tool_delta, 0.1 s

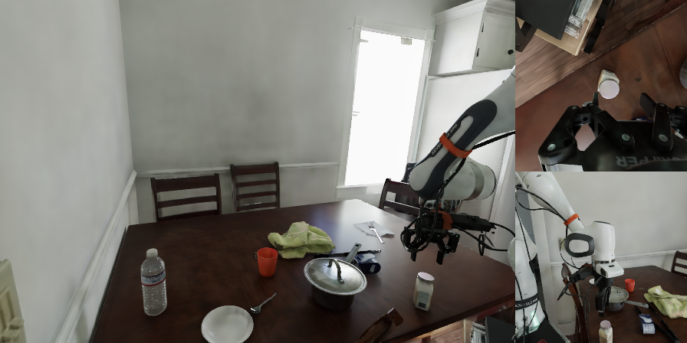R 525 419 698, -1 100 -3, -98 0 17, 70. Camera 581, 1 22 98, 100 -3 0

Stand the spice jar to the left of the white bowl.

R496488507501497497499
